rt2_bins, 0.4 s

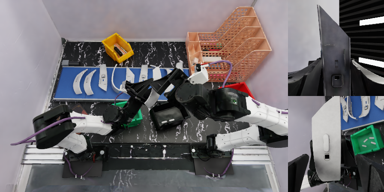R 141 -38 380, 81 42 -41, -5 -64 -76, 79. L 170 -14 368, 67 -55 50, 1 68 73, 47. Camera -203 36 946, 49 -2 -87, -2 -100 1

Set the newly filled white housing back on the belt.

0 129 128 130 131 129 128 26 128 128 128 128 128 128 247
